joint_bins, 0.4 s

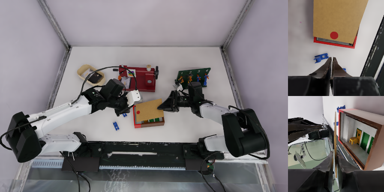R joints 15 78 24 14 -58 49, 202 -93 119, 18 92 -34, 5 -35 -94, 3. L joints -45 71 48 -32 18 24, 180 74 127, 17 -60 -78, -96 -27 0, 0. Camera -147 -22 874, 48 2 -88, 2 -100 -1

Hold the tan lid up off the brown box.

82 104 132 91 122 119 0 128 128 128 128 129 129 0
